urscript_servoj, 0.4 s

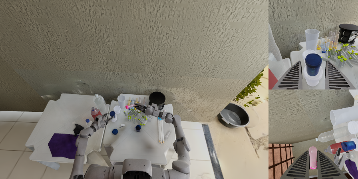R joints -14 -25 -26 -48 131 -74 5, 599 36 293, 30 95 12, -19 19 -96, 21. L joints 72 31 -23 -123 -23 42 -35, 547 295 156, 79 -40 -46, -45 -90 2, 70. Camera -72 -3 1317, 64 4 -76, 4 -100 -2
servoj([-0.2488, -0.4296, -0.4502, -0.8391, 2.2902, -1.2899, 0.0827]) # right
rq_move(210) # right
servoj([1.2485, 0.5403, -0.4093, -2.1414, -0.3975, 0.7409, -0.6071]) # left
rq_move(106) # left

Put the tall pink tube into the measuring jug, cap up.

rq_move(221) # right
servoj([1.2531, 0.4825, -0.4898, -2.0855, -0.5399, 0.6065, -0.7951]) # left
rq_move(103) # left
